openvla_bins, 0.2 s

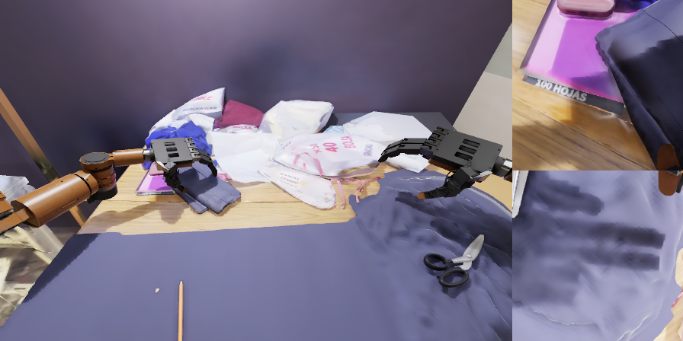R 491 32 684, -11 71 69, 16 70 -69, 131, tips -97 -54 163, -165 -191 134, -142 -215 130, -37 -90 42, -19 -109 35. L -256 42 867, -4 82 58, 44 -51 74, 117, tips -96 58 161, -153 181 142, -129 203 140, -37 90 43, -18 109 35. Base. Camera 600, 0 -80 -60

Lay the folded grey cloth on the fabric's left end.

128 128 128 128 128 128 221 128 128 128 128 128 128 128 128 128 128 128 128 128 128 128 128 130 128 127 128 128 197 128 128 128 128 128 128 128 128 128 128 128 128 128 128 128 128 128 128
